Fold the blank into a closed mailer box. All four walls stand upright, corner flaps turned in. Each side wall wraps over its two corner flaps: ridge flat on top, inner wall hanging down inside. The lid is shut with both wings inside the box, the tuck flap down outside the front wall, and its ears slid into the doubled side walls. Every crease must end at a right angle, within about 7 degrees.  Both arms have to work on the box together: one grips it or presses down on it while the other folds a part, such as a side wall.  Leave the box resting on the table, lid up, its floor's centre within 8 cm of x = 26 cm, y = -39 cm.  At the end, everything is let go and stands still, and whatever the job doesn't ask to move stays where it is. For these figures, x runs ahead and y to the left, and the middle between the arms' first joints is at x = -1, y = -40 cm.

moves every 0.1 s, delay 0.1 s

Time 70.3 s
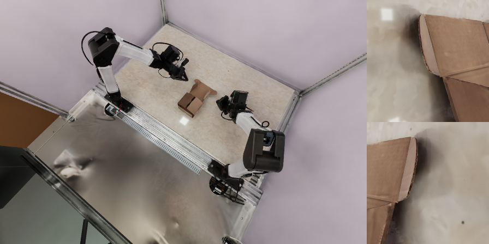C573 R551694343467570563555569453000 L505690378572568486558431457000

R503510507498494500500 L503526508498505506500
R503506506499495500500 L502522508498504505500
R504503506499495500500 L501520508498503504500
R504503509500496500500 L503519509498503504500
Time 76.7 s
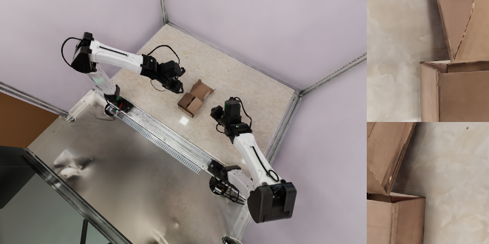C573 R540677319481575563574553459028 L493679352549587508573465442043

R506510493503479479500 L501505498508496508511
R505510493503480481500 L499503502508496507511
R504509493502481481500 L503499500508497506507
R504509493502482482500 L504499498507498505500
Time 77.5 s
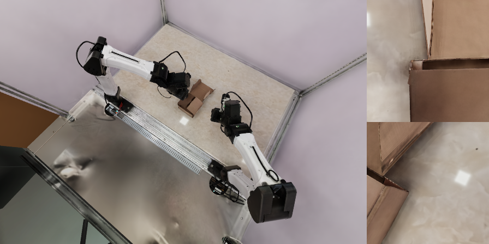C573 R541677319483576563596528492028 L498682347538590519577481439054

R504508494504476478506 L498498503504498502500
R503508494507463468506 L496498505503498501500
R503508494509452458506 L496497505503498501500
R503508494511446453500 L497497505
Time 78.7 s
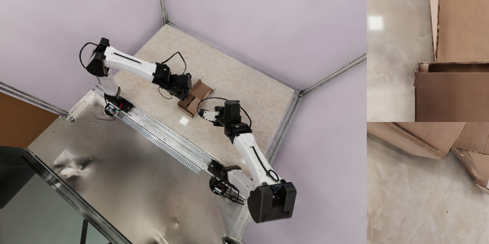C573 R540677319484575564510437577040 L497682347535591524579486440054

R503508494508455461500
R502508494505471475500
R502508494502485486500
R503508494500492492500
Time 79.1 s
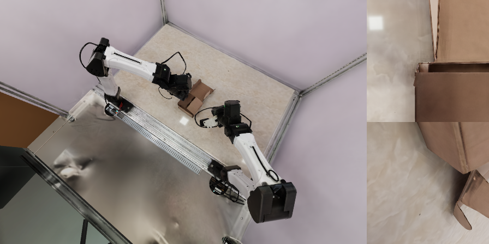C573 R540677318484575564458436564040 L497682347535591524579486440054

R503508494499495495500
R503508494499497497500
R502507495
R501505496
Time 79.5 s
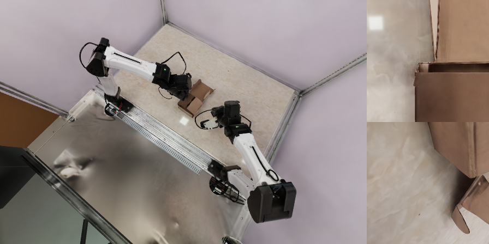C573 R540679318484576563451439562040 L497682347535591524579486440054

hold
R501497501
R501497501
R501497501
R501498501
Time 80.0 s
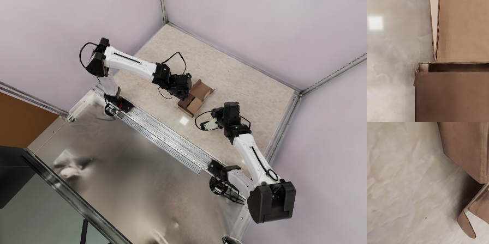C573 R540680317484577562450439562040 L497682347535591524579486440054

hold
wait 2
L501510499504500506500
L501520499509500512500
L502528500509500512500
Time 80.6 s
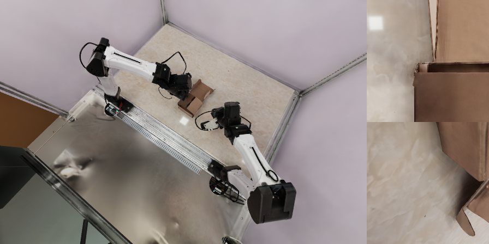C573 R540679317484576563450439562040 L498681347535590525579486440054

L497538503508500512500
L492539508505499509500
L493535510504498506500
L494530509503499504500
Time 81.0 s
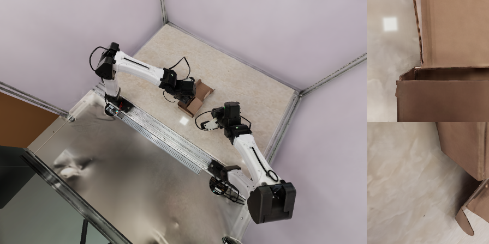C573 R540679317484576563450439562040 L500687346529591529579494439054

L494530507503499504500
L494528506503499504500
L497526504503499504490
L499526502502499504490
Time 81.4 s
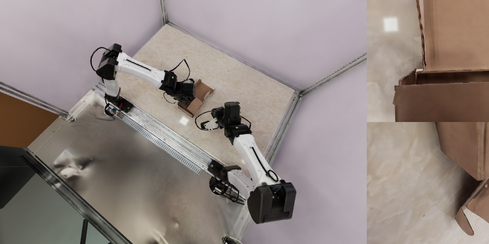C573 R540679317484576563450439562040 L500690346529591529579495439052

L500525500502499504494
L500523501502499504486
L500520501502499503486
L499518503502499502478
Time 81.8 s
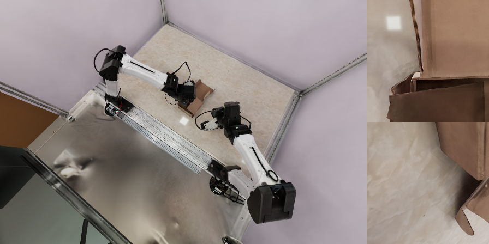C573 R540679317484576563450439562040 L501694346527592530579497439035

L498516503502499502486
L497515504502499502488
L494515505502499502500
L494515505502499503491
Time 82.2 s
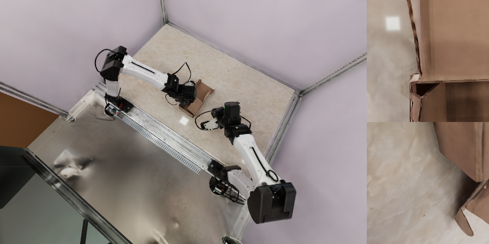C573 R540679317484576563451439562040 L501695346528591530579496439015

L493516505502499503493
L493515505502499503500
L492515504502499503500
L492515505502499504500
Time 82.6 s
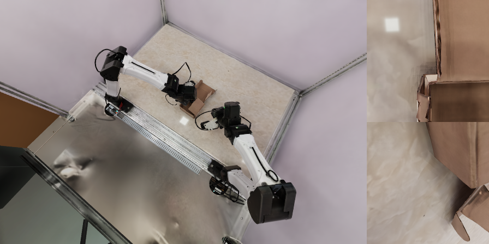C573 R540679317484576563451439562040 L502695346528591530579496439008

L492515504502499504500
L492515503501499504500
L492515502501499504500
L492514502500499504500
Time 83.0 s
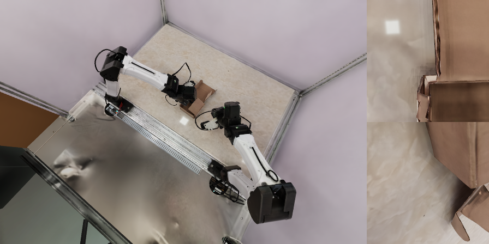C573 R540679317484576563451439562040 L502695346529591531579496439008

L492515502500500504500
L492515502500500504500
L492515502500500504500
L492514502500500504500
L492515502500500504500
L492515502500499504500
L492515502500499505500
L492514502500500505507
L492514501500500505507
L492514501500500505505
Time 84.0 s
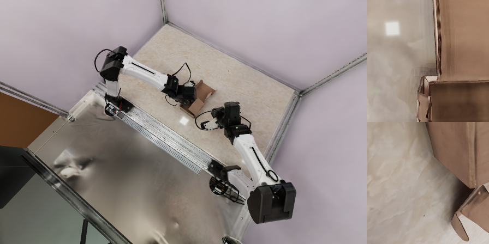C573 R540679317484576563451439562040 L502696346529590532579496439011

L494510501500500503500
L497503501
hold
L502497500
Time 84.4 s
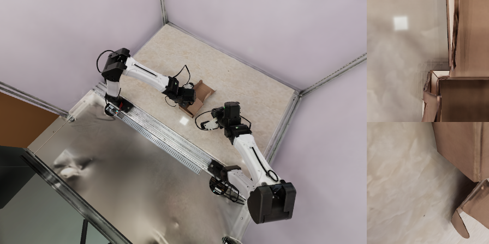C573 R540679317484576563451439562040 L499700347525591532579500439014

L502496500
L502496500
L502496500
L502497500499500499493
L502497500499499499493
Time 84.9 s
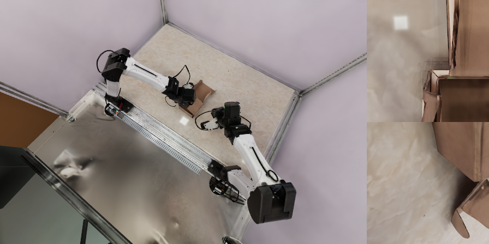C573 R540679317484576563451439562040 L499700346525591532579500439012

L502496500
L502497500
L501497500
L501497500
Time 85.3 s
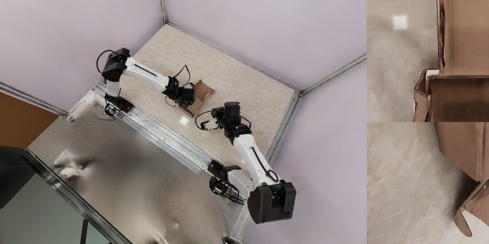C573 R540679317484576563451439562040 L499700346525592532579500439008

L502497500
L501497500
L501497500
L501497500
L501497500
L501497500
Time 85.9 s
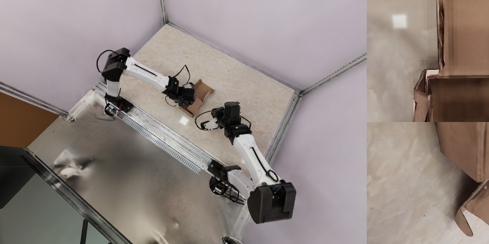C573 R540679317484576563451439562040 L499700346525592531580499439008

L501498500
hold
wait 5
L501499500501501500507
L501499500501501500507
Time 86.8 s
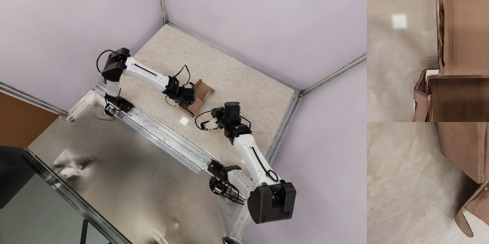C573 R540679317484576563451439562040 L499699346525592531580499439008

L501499500501501500505
hold
hold
hold
L499500500500500500510
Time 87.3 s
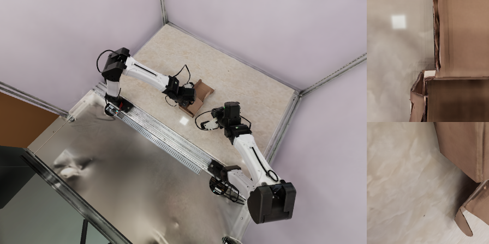C573 R540679317484576563451439562040 L500699346525592531580499439014

L499500500500500500510
L499500500500500500507
hold
hold
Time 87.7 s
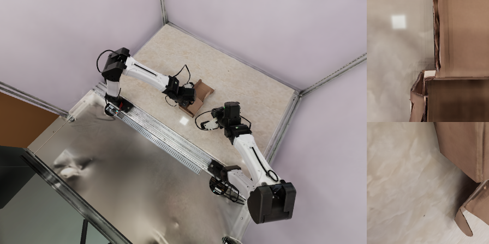C573 R540679317484576563451439562040 L500699346525592531580499439024

hold
L498487500
L497475500500501500500
L495463500
L496456499
L493468507496502496495
L489483515491503493495
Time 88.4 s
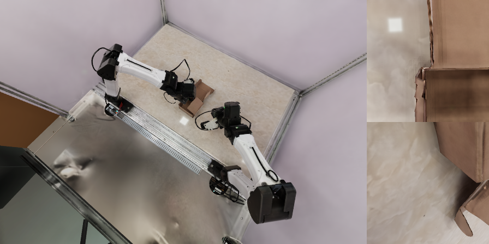C573 R540679317484576563451439562040 L500688346528591531579496439023

R487498504497498494500 L486497522486503491492
R475496508493496488500 L489504524483503489495
R464493512490495482500 L498504519481505485492
R460488513490495480500 L503503513480507483495
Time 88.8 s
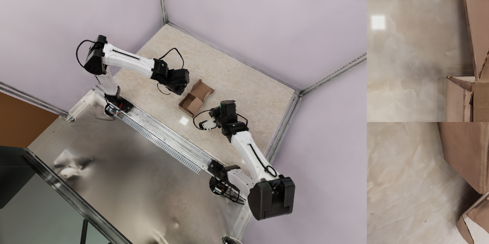C573 R536680318487579559445444562040 L494683356535591522580483442014

R469495511489496478508 L504501512480508482495
R477503508487496476508 L505498512480508481500
R481509506486495475511 L505497512480508480492
R482510505485493474507 L505497511480508480495
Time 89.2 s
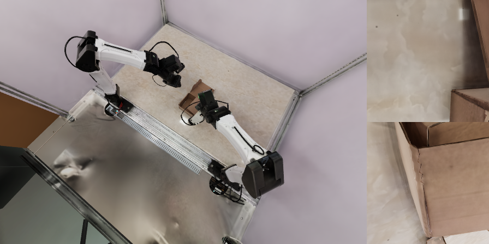C573 R523679325498586551431462562048 L492683364548587508576462447003

R490504500489495480505 L514505509480510480500
R499500495493497486500 L523512507480511480500
R507497491496498491500 L523512499485511485500
R506494492498498494500 L523519497486511487500
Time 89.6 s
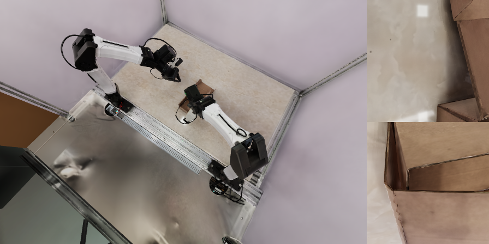C573 R518683327509590542424479562054 L494683371562578494568442454000

R504493495499498496500 L520520496487511489500
R503493496499498497500 L519520500487510489500
R501493497500498497500 L513518500489508491500
R499492499 L512515498490508492500
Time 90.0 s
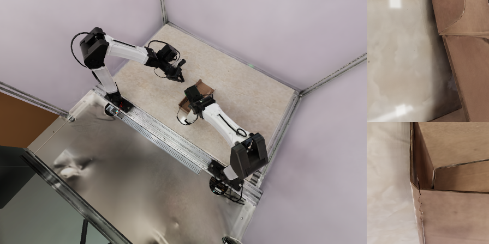C573 R520683326513591540424483562054 L499687373568572483561433458000

R498493500 L512511497491508491500
R498494500 L511512497492507492500
R499496501 L510514499492506493500
R499497501 L510512498492506493500
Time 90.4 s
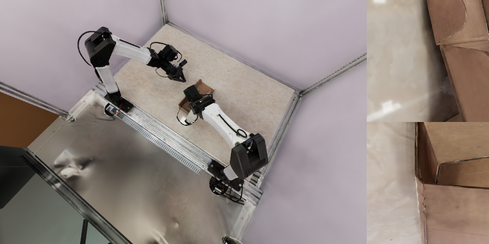C573 R519682325513590541422484561054 L501689374571567478556427461000

L509511498492506493500
L509511499492506493500
L508509498493506494500
L507507497494505495500
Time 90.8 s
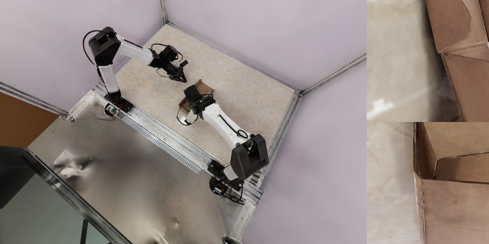C573 R519681325513590541422484561054 L502691375573564474553424463000

L506504496495505496500
L506502496496504496500
L505503496496504496500
L505503496497504497500
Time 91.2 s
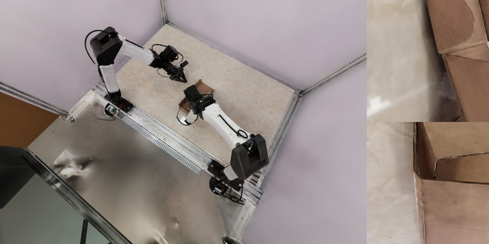C573 R519681325513590541422484561054 L503692375573562472552423463000

L504503497497503497500
L503502498498502498500
L502499499
L501498499
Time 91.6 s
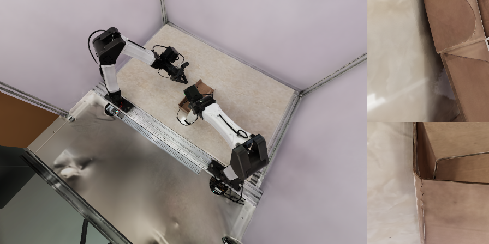C573 R519681325513590541422484561054 L504693374574560469549421464000

hold
hold
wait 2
R498510504495500494506
R497520507490499488506
